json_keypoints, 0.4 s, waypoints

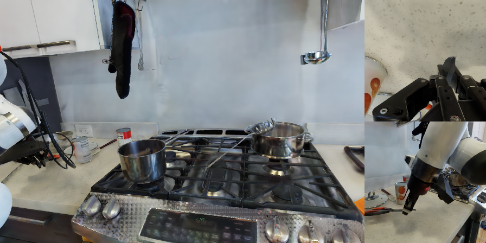R 481 -316 52, 26 -38 -89, 53 83 -19, 13. Camera -563 1 428, 61 -75 -26, -79 -61 -8
{"arm": {"points": [449.3, -270.8, 158.3, 472.2, -329.6, 54.9, 489.8, -302.1, 48.5]}}

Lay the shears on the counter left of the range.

{"arm": {"points": [452.6, -268.2, 139.7, 481.1, -321.3, 35.4, 491.6, -304.6, 31.7]}}
